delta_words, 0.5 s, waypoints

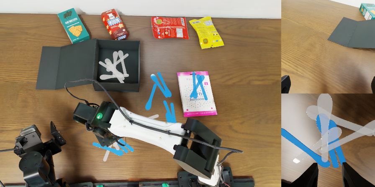R -37 844 146, 4 100 -1, 85 -3 52, 28. L -278 789 150, -34 39 85, 91 -8 40, 90. Camera 924, 6 94 34, 100 -7 0

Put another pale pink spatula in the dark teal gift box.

R left 2 down 23 near 8 cw 1 tipleft 1 open 1 L right 0
